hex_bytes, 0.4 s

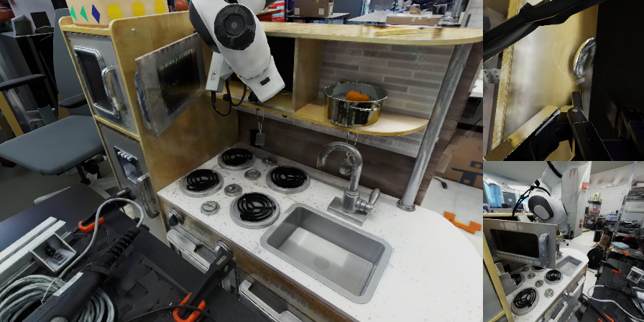R 51 239 765, 19 54 82, 26 -83 49, 26. Camera 509, -3 54 84, 100 5 0

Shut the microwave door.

800800800800800800B05
